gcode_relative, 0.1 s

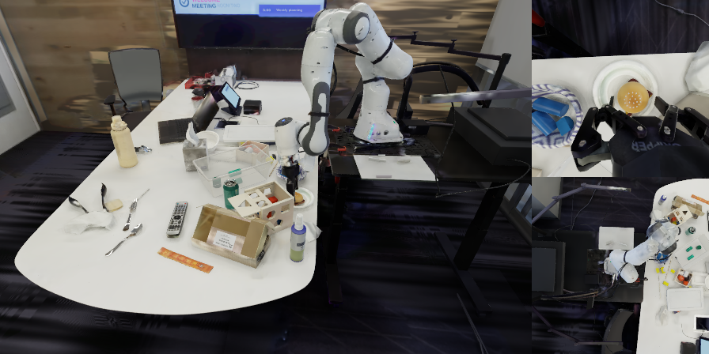R 350 297 35, -18 3 -98, 15 99 1, 88. Camera 416 1377 838, 5 -83 -55, -100 -5 0

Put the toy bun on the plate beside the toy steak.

G91 G1 X0.1 Y0.4 Z0.2
